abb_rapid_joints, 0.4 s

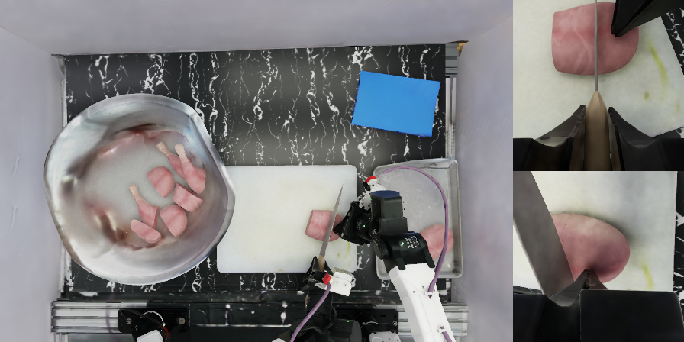R joints 5 98 64 -50 -17 25, 285 -218 56, 8 29 -95, -30 -91 -30, 0. L joints -79 123 92 -25 -47 -46, 196 -165 73, 79 -24 -57, -29 -96 0, 20. Camera 455 0 852, -2 1 -100, 0 -100 -1
T_ROB_R: MoveAbsJ [5.0,97.7,63.8,-49.8,-17.0,24.9], vmax, fine, tool0;
T_ROB_R: g_MoveTo 0.0;
T_ROB_L: MoveAbsJ [-79.2,123.4,91.9,-25.3,-46.9,-46.0], vmax, fine, tool0;
T_ROB_L: g_MoveTo 20.0;

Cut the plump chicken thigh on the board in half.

T_ROB_R: MoveAbsJ [5.2,98.4,62.7,-48.4,-16.3,25.5], vmax, fine, tool0;
T_ROB_L: MoveAbsJ [-77.7,124.9,88.6,-19.5,-45.9,-43.5], vmax, fine, tool0;
T_ROB_L: g_MoveTo 0.0;
